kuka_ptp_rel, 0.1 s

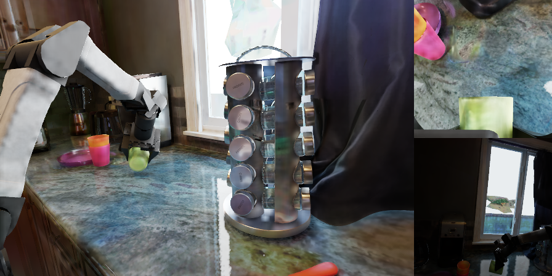R joints 23 122 89 -28 -33 -21, 408 256 60, 18 67 -72, 83 -50 -26, 65. Camera 37 -434 301, 70 67 -23, 68 -73 -5

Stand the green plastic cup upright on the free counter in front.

PTP_REL {A1 -0.81, A2 -1.93, A3 -3.55, A4 1.40, A5 0.24, A6 -2.47}
GRIP(54.9)
